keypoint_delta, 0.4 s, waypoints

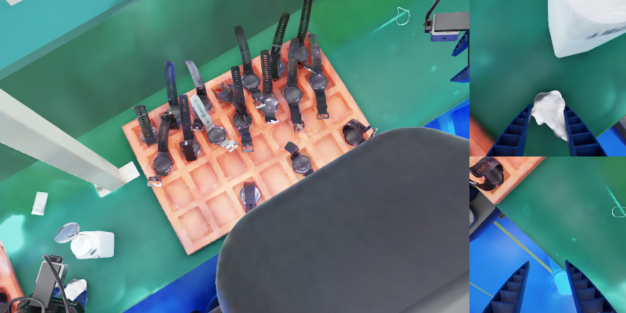R 439 712 348, 0 100 0, 17 0 99, 51. L -344 876 -96, 4 95 30, 99 0 -15, 42. Camera 897, 0 97 22, 100 0 0

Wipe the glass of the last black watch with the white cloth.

R500500500502499505500499496 L500502504463499505539500494
